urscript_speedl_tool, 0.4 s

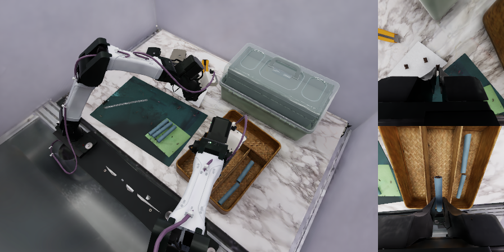R 86 724 274, 27 92 29, 75 -1 -67, 17. L 31 778 628, 57 79 22, 22 12 -97, 4. Camera 831, 0 85 52, 100 0 0

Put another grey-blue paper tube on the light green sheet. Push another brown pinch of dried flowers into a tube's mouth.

speedl(in_tool([0.099, -0.049, -0.044, 0.52, 0.38, -0.31]), a=5) # right
rq_move(227) # right
speedl(in_tool([-0.031, -0.046, -0.094, 0.02, -0.23, 0.64]), a=5) # left
rq_move(254) # left
